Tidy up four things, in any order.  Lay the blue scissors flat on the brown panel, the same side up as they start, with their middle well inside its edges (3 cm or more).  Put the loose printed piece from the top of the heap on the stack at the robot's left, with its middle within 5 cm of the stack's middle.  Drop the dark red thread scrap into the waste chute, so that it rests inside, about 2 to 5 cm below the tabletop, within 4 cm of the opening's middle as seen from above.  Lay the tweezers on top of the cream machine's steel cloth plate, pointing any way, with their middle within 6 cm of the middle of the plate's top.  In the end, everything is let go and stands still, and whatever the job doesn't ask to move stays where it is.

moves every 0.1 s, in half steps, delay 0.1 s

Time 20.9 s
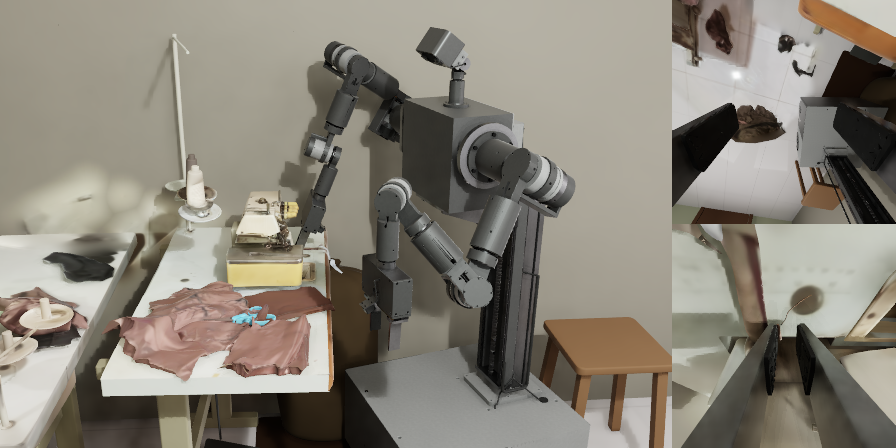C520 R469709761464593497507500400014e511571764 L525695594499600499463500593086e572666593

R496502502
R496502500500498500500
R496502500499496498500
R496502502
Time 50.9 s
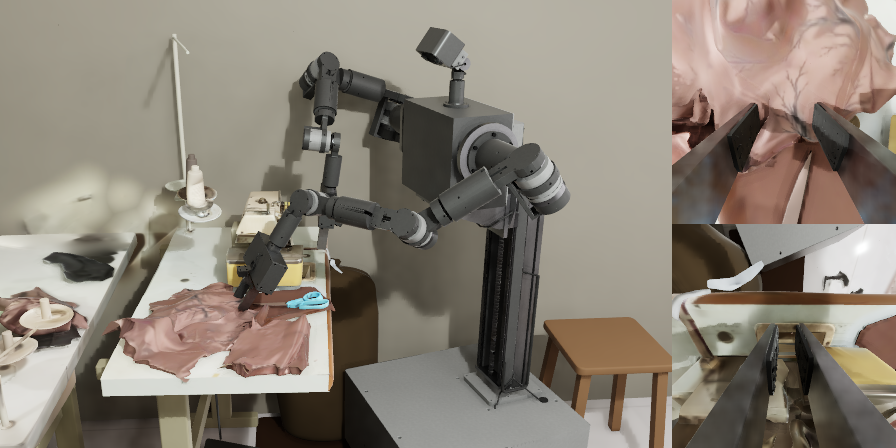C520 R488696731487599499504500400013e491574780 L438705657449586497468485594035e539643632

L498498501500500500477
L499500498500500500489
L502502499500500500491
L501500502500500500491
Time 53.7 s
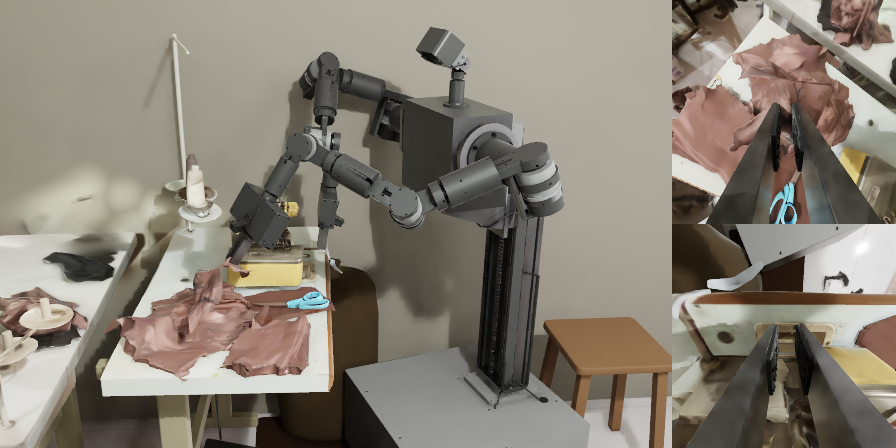C520 R488696731487599499504500400013e491574780 L439666619450586486441479577008e537628619

L512506423500486500493e509512476
L503502488
hold
hold
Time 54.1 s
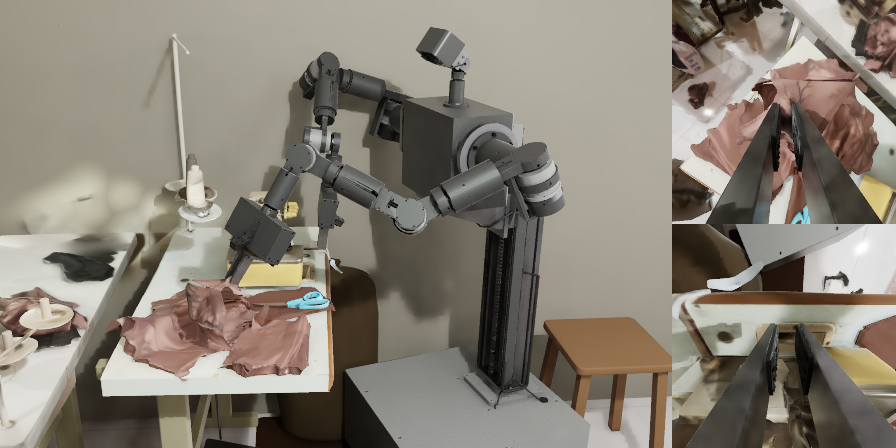C520 R488696731487599499504500400013e491574780 L441667608451586482436479574008e539631614

hold
hold
L503502501e500504500
L513508505500496500493e506518493
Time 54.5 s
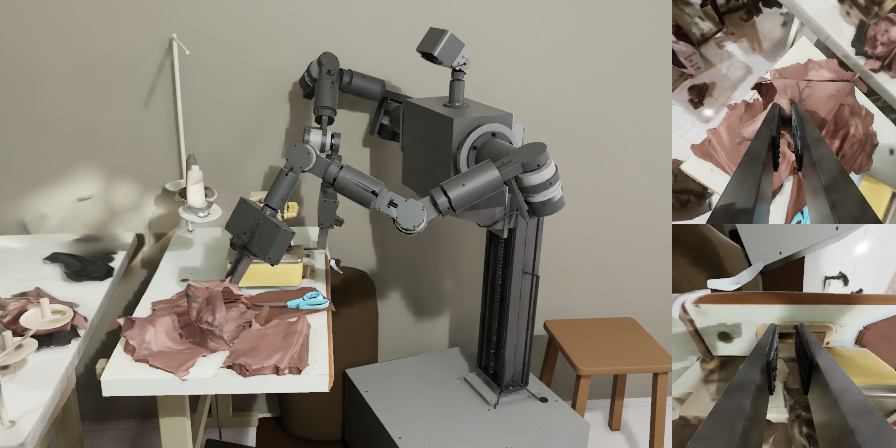C520 R488696731487599499504500400013e491574780 L441667609451586482436479574008e539632614

L529518511503492501493e511536486
L545528517504492500493e521552482
L555534522504492500493e526560480
L565536528506494499493e531564480
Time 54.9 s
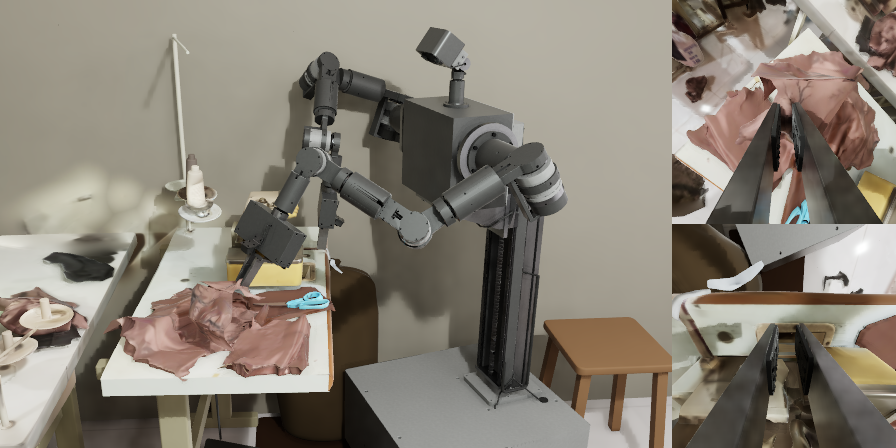C520 R488696731487599499504500400013e491574780 L448671612451586482433476570008e542639611

L570538530506494499493e533562481
L567534527506496499493e532554484
L554526524504498500493e527542488
L536518513e516526493
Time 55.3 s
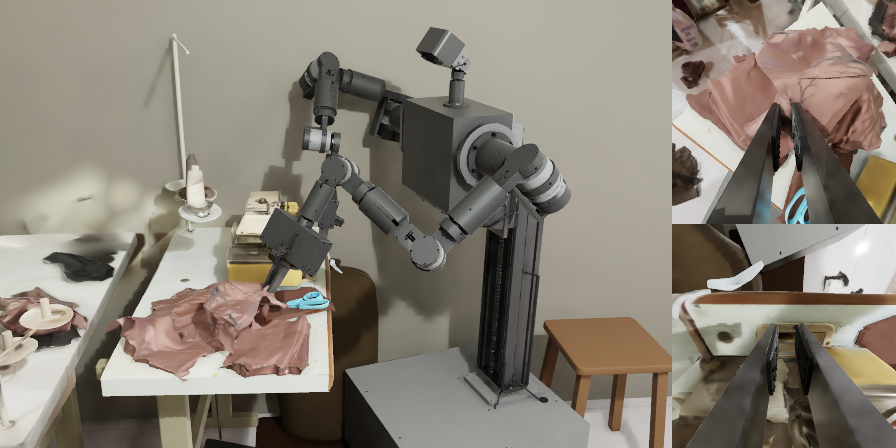C520 R488696731487599499504500400013e491574780 L461678618452586484430473566008e547650608

L515508504e507510497
L503502501
hold
hold
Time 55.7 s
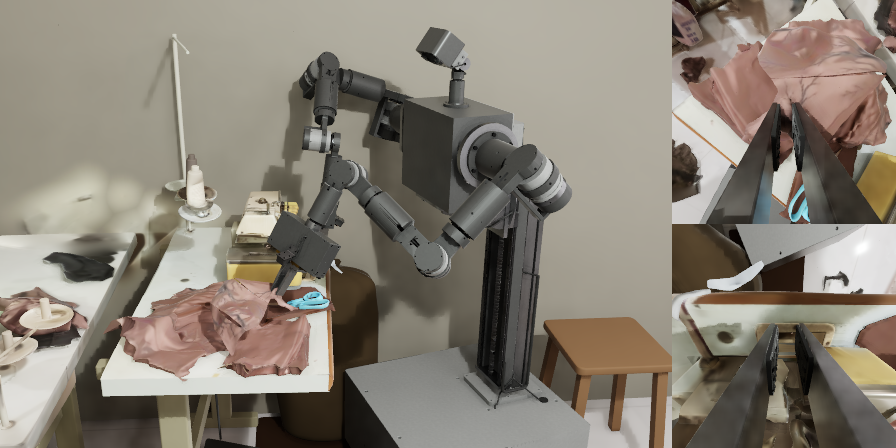C520 R488696731487599499504500400013e491574780 L465679619452586484430473566008e550655607

hold
L512528503e514522498
L540586515e547566497
L567626527504500498493e576594499
L560600526e565572500
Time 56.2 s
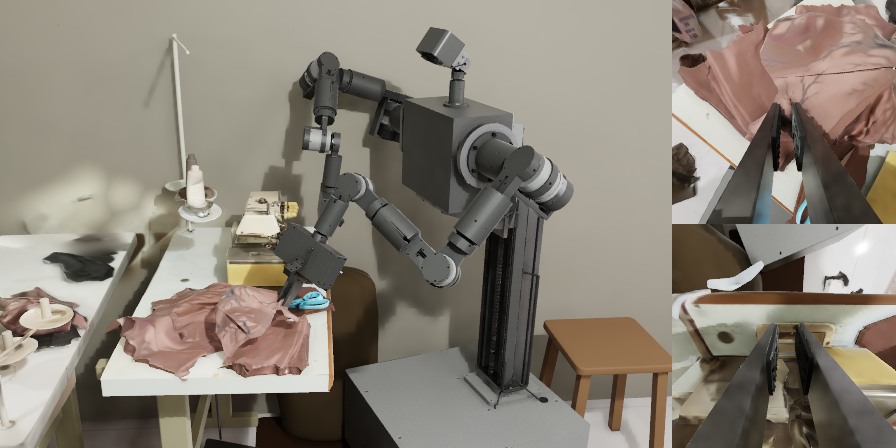C520 R488696731487599499504500400013e491574780 L470691622452586485430472565008e555660607

L531546517e531532502
L506508504
hold
hold
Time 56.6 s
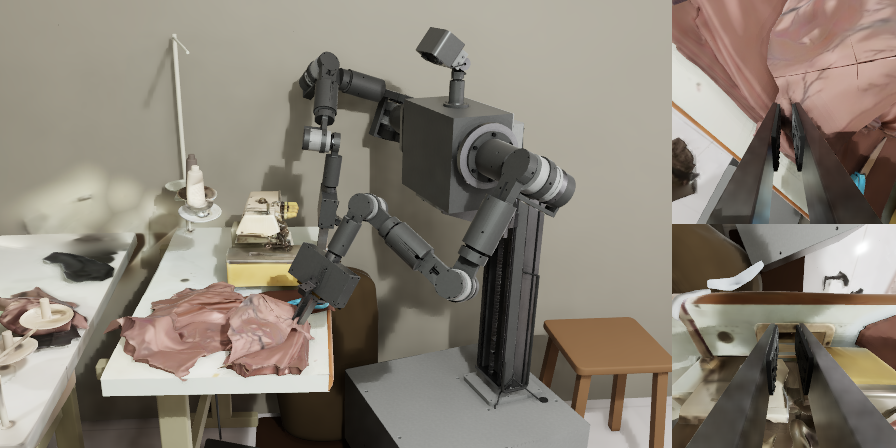C520 R488696731487599499504500400013e491574780 L476701624453587486429473565008e562669607

hold
hold
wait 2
L500500500500500500523
L499500498500500500523
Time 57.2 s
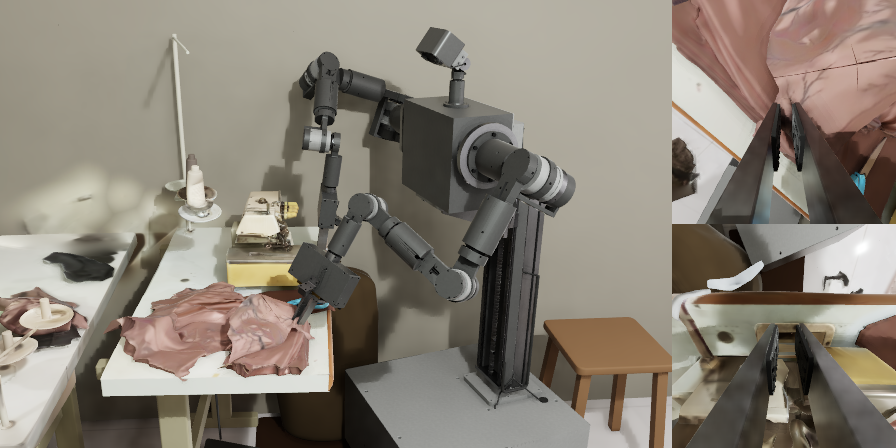C520 R488696731487599499504500400013e491574780 L476701624453587486429473565014e562669607

L500500500500500500509
hold
hold
hold
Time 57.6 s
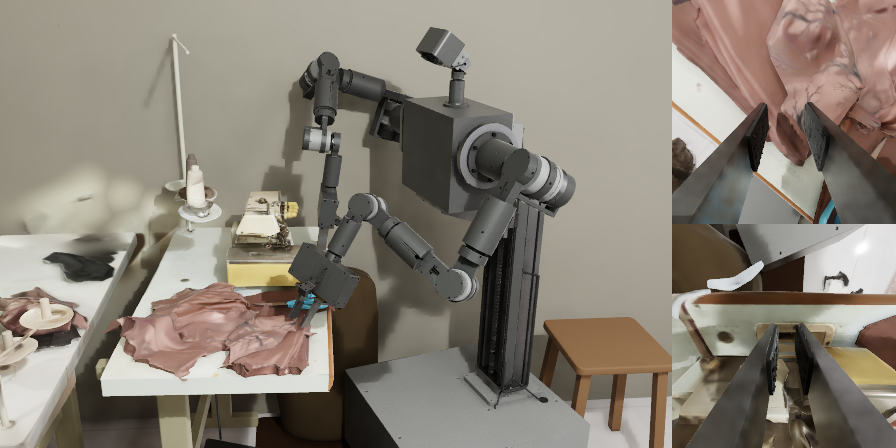C520 R488696731487599499504500400013e491574780 L476701624453587486429472565030e562669607

hold
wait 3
L502486499e499502507
L505450496499502503500e491504528
L515420494e482506554
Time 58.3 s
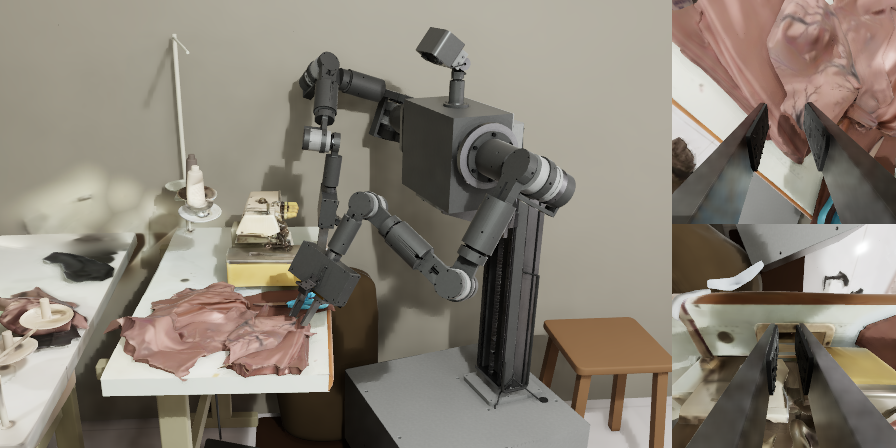C520 R488696731487599499504500400013e491574780 L476698624453587486430472566030e561669609

L529416492e479504566
L539436489502498499500e483500560
L531462495e488498542
L513486499e495498518
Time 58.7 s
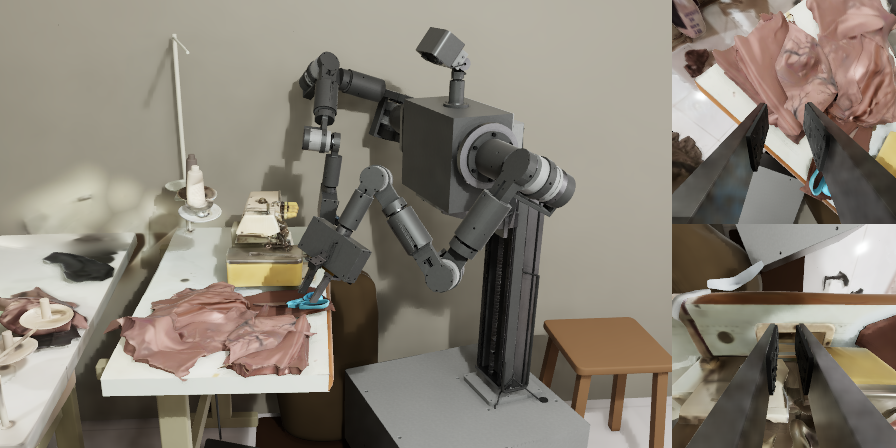C520 R488696731487599499504500400013e491574780 L482683622452587486430472566030e558670620

hold
hold
hold
hold
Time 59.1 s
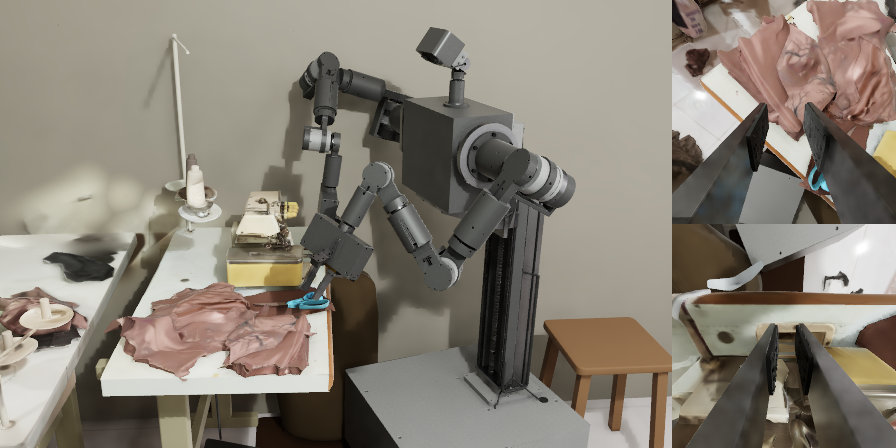C520 R488696731487599499504500400013e491574780 L483682622452587486430472565030e558670622

hold
hold
hold
hold
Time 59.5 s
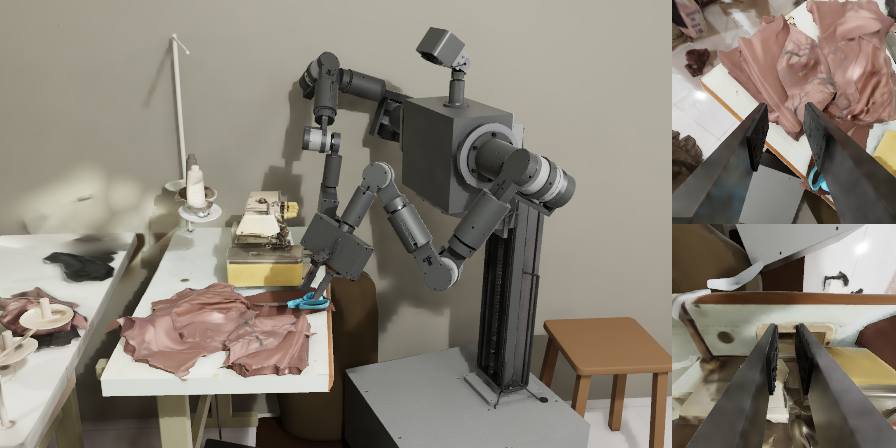C520 R488696731487599499504500400013e491574780 L483682622452587486430472565030e558670622

hold
hold
hold
hold
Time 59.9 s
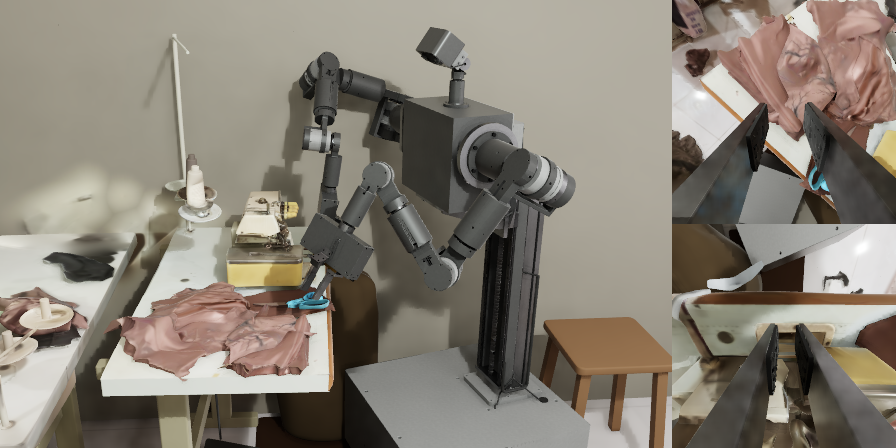C520 R488696731487599499504500400013e491574780 L483682622452587486430472565030e558670622

hold
hold
hold
hold
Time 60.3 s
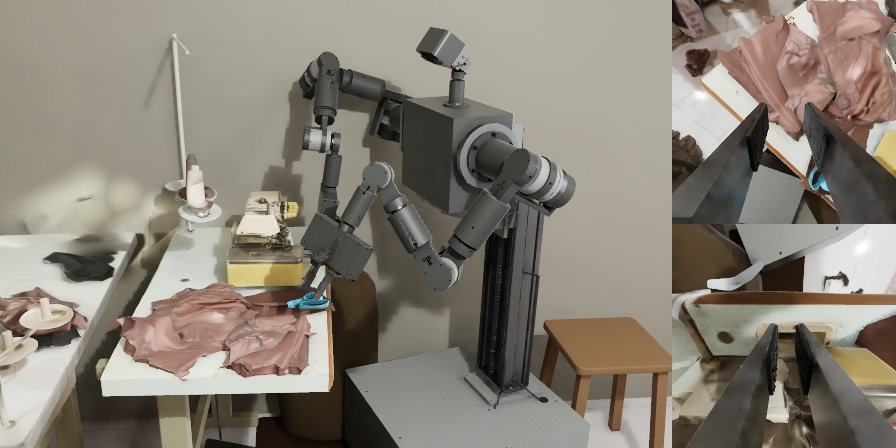C520 R488696731487599499504500400013e491574780 L483682622452587486430472565030e558670622

done
